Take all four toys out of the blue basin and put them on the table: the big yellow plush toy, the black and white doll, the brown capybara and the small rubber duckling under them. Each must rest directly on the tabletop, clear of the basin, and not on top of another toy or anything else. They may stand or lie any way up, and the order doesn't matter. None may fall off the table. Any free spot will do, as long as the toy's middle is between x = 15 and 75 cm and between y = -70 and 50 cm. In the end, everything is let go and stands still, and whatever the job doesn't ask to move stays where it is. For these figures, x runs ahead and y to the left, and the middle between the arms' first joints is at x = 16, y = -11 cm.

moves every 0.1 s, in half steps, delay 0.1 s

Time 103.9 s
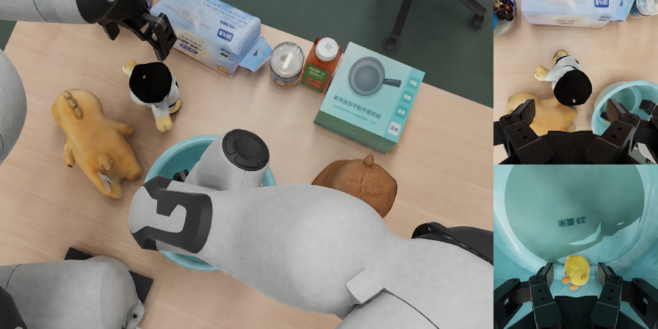C579 R469747272464591479547498412055e532597235 L456694336505598483589488456085e436584237

hold
hold
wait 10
R500498500500500500460
R500498500500500500460
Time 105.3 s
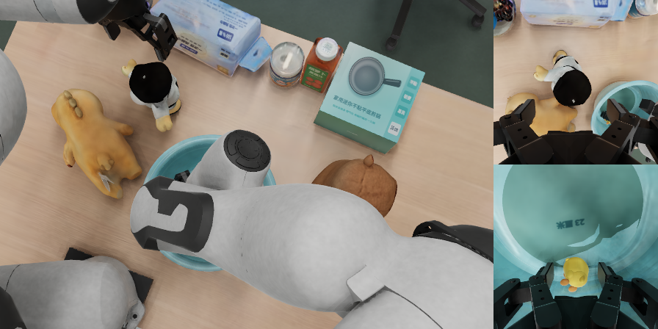C579 R470748271464591479547498412054e532597235 L456694336506598483589487456085e436584237

R500498500500500500460
R500498500500500500463
R501498497498500501471
R501498497498500501471
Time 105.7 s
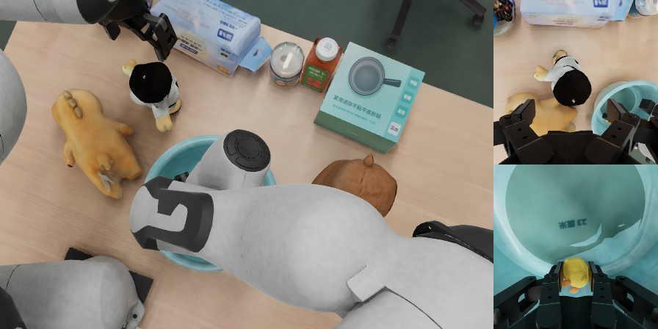C579 R470748272464591480547499412030e532597235 L456694336506598483589487456085e436584237

R501498497498500501471
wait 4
R517456506500498500490
R534412517500496500490
R553370531502494499490
R568344543505494496490
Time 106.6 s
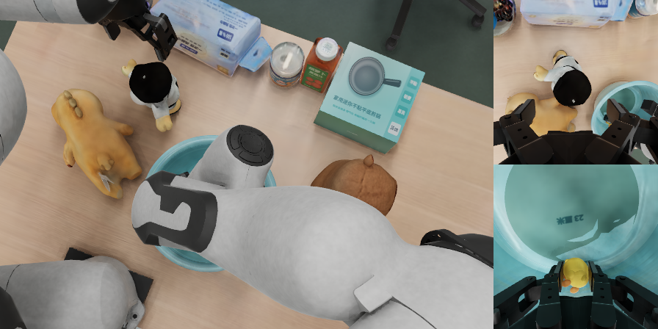C579 R470743272463590476547497412030e533595231 L456694336506598483589487456085e436584237

R561378532506494493490
R566380527507496491490
R566384522505496490490
R579378522503494490490
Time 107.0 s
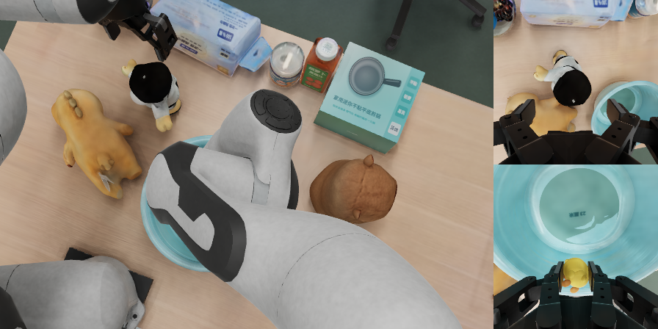C579 R477724277462589476550499414030e537587213 L456694336506598483589487456085e436584237

R593370527503494492490
R614376525503496492490
R632388521505494492490
R632422510505494492490
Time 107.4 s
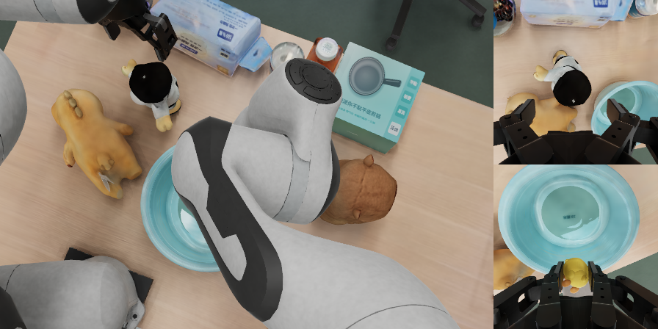C579 R489706279463589475553498415030e538585199 L456694336506598483589487456085e436584237

R624450500504494494490
R617472492503494492490
R588490490503494492490
R589498488503496492490
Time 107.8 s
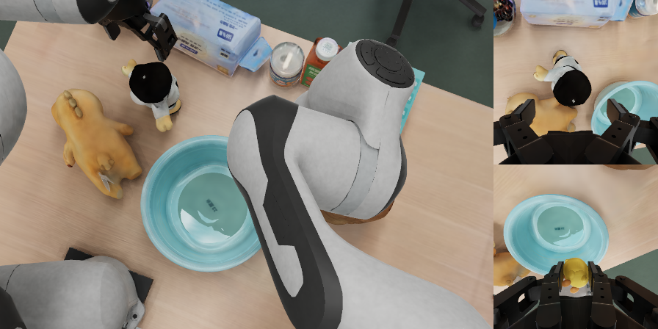C579 R505698279463590475555499416030e539585190 L456694336506598483589487456085e436584237

R594498484503494492490
R606498481501494491490
R592496484502496493490
R595494485503496492490
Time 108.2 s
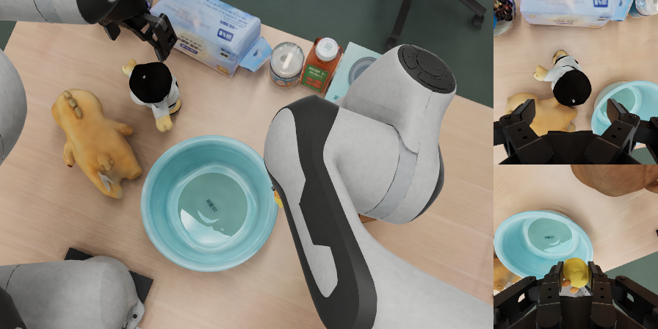C579 R516698277464589474557499418030e540585187 L456694336506598483589487456085e436584237

R598496482503496492490
R608496481503494490490
R590496483503496490490
R594494482503496492490
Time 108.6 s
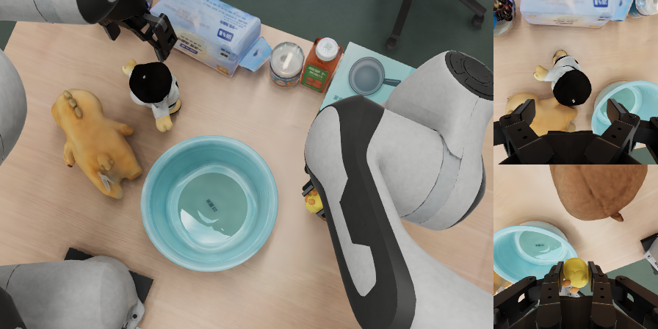C579 R528698275464590473558499419030e541585186 L456694336506598483589487456085e436584237

R595494481502496493490
R607496479501496491490
R592496482501496491490
R594498482502496493490
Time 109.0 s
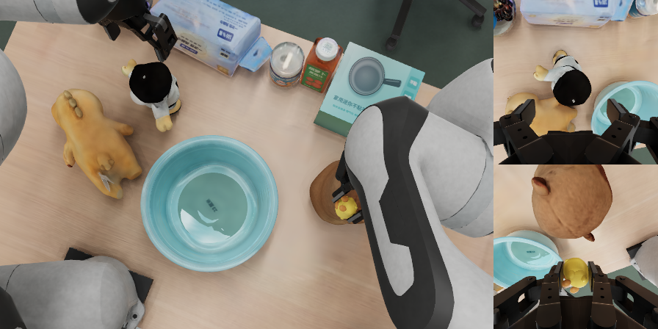C579 R539698272465590473560499420030e541585185 L456694336506598483589487456085e436584237

R597498480502496493490
R607498479501494491490
R592498482501496491490
R592508484501496491490
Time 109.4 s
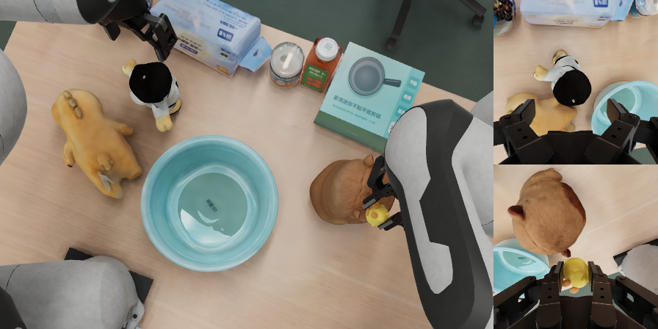C579 R551698270465590473561500421030e542585185 L456694336506598483589487456085e436584237

R592518484499496492490
R602528483499494492490
R588528488498496494490
R580550491498496494490
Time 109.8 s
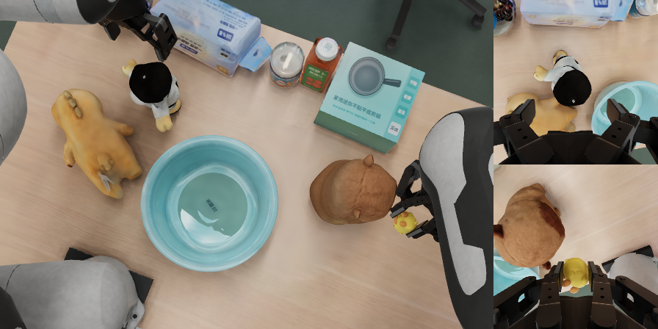C579 R562699267466590473562500422030e543585186 L456694336506598483589487456085e436584237

R573570496497494493490
R574588498499494492490
R561576498497494493490
R551582498497494493490
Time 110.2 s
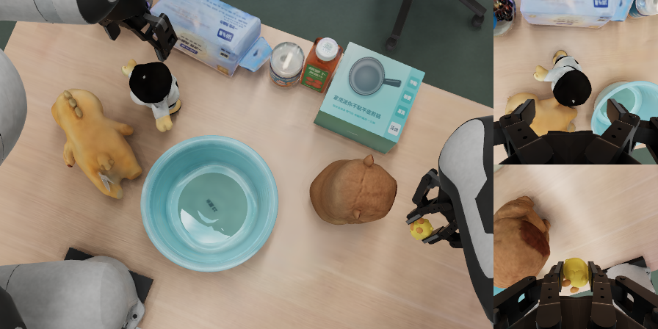C579 R569706265466590473563501423030e546584191 L456694336506598483589487456085e436584237

R541588502497494493490
R537600503498494490490
R532584501497494493490
R530588499497494493490
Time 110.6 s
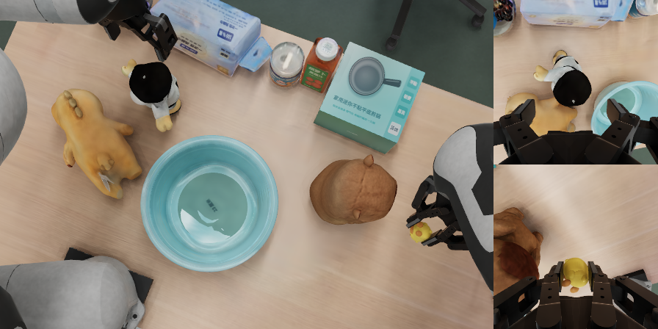C579 R572718265467590473564500423030e550585199 L456694336506598483589487456085e436584237

R527592503497492493490
R526596505499492492490
R521584505500494494490
R519580506500494494490
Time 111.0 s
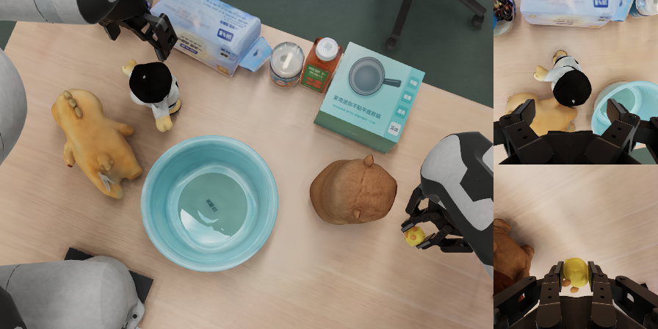C579 R573729264468590471566500425030e555586208 L456694336506598483589487456085e436584237

R516570509500496494490
R515562511500496496490
R511554513
R510546515
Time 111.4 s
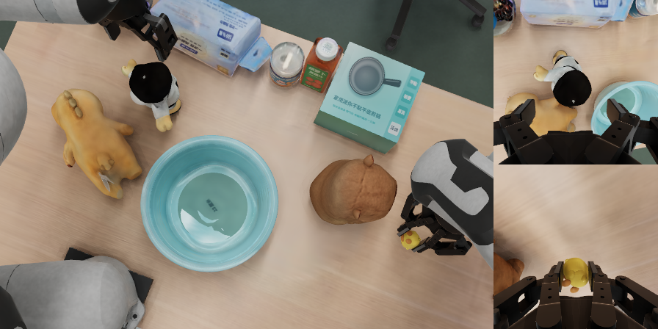C579 R574738263469590470567498426030e558588216 L456694336506598483589487456085e436584237

R511540517
R510534520
R510532522
R508532522
